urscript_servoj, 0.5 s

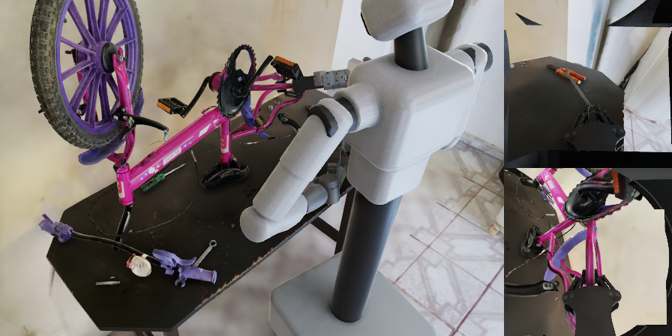R joints 5 15 -28 -123 -39 6 42, 403 78 272, 56 81 -18, 53 -18 83, 18. L joints 0 38 75 -107 -27 -13 17, 231 -93 40, 57 -79 -21, -76 -61 22, 17. Camera -570 784 1012, 63 -39 -67, -52 -85 0
servoj([0.0820, 0.2679, -0.4962, -2.1411, -0.6854, 0.1031, 0.7275]) # right
rq_move(191) # right
servoj([-0.0019, 0.6665, 1.3079, -1.8683, -0.4768, -0.2233, 0.2965]) # left
rq_move(197) # left

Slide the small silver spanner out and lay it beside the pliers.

servoj([0.0823, 0.2715, -0.4971, -2.1472, -0.6817, 0.1035, 0.7369]) # right
rq_move(255) # right
servoj([-0.3652, 0.4109, 1.5818, -1.7469, -0.5250, -0.0318, 0.6349]) # left
rq_move(255) # left
